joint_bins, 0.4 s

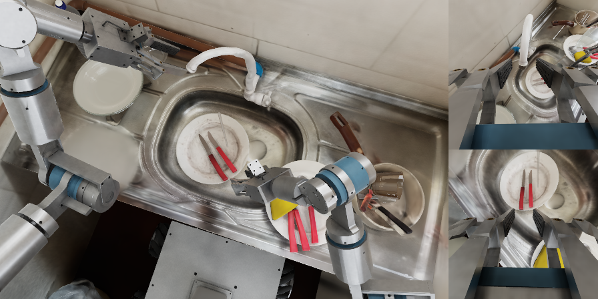R joints 157 -98 -119 -71 43 111 2, 461 19 82, 15 35 -92, 73 -67 -14, 38. L joints -153 -101 85 -85 -23 118 32, 640 234 271, 37 -52 -77, -81 -59 1, 48. Camera 307 18 912, 25 8 -96, 30 -96 0

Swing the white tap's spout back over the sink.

118 142 153 95 129 145 117 123 128 128 128 128 128 128 128 136
